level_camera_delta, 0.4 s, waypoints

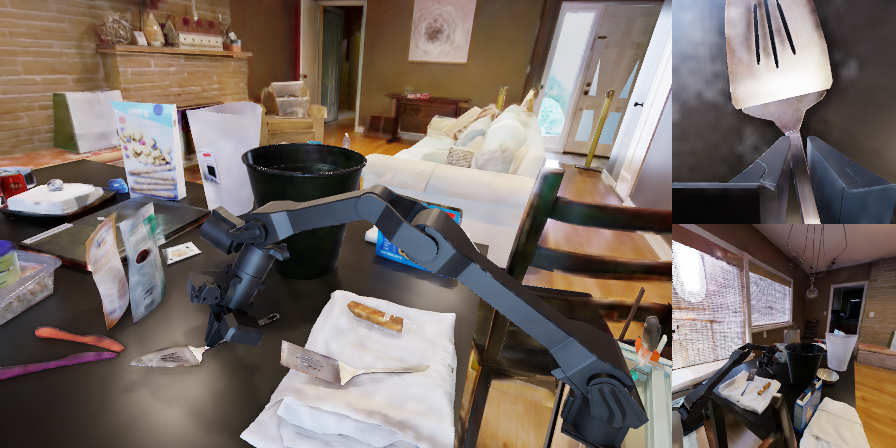R -197 459 515, -46 86 -24, -49 -1 87, 7. Camera 476, 2 41 91, 100 -4 0

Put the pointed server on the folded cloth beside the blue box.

R509431497499505501493
